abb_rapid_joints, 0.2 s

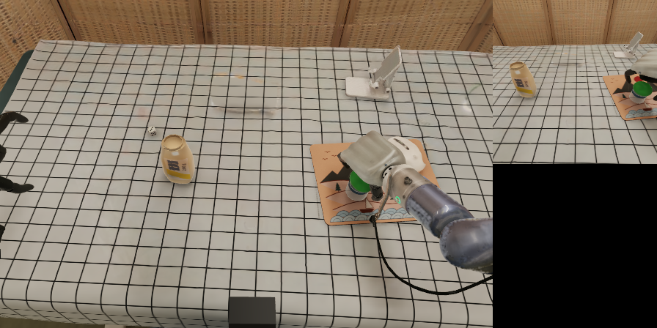R joints 47 -82 3 -96 -45 55 -61, 417 -208 53, 0 0 -100, 84 55 0, 77, tips -19 84 130, -31 147 142, -36 80 97, -44 81 71, -62 81 66. L joints -7 -74 -7 -88 80 85 7, 363 406 182, 55 -37 -75, 82 11 55, 103, tips 4 68 142, 16 159 145, 22 76 85, 36 79 71, 53 80 66. Camera 8 -1 699, 56 4 -83, 5 -100 -1
T_ROB_R: MoveAbsJ [47.0,-81.9,2.7,-96.3,-44.7,55.5,-60.7], vmax, fine, tool0;
T_ROB_R: g_MoveTo 76.5;
T_ROB_R: Set_thumb [-18.8,84.4,129.7];
T_ROB_R: Set_index [-31.2,147.1,141.7];
T_ROB_R: Set_middle [-36.0,79.7,97.0];
T_ROB_R: Set_ring [-43.9,81.3,71.4];
T_ROB_R: Set_little [-62.0,81.4,66.2];
T_ROB_L: MoveAbsJ [-7.4,-74.0,-6.5,-88.1,80.0,84.8,6.7], vmax, fine, tool0;
T_ROB_L: g_MoveTo 103.0;
T_ROB_L: Set_thumb [4.3,68.4,141.7];
T_ROB_L: Set_index [16.1,159.1,144.6];
T_ROB_L: Set_middle [22.0,76.2,84.7];
T_ROB_L: Set_ring [35.7,79.5,70.6];
T_ROB_L: Set_little [53.4,79.9,66.0];

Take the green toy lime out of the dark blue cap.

T_ROB_R: MoveAbsJ [46.6,-82.8,2.5,-95.1,-45.4,55.3,-60.2], vmax, fine, tool0;
T_ROB_R: g_MoveTo 73.6;
T_ROB_R: Set_index [-31.2,147.2,141.6];
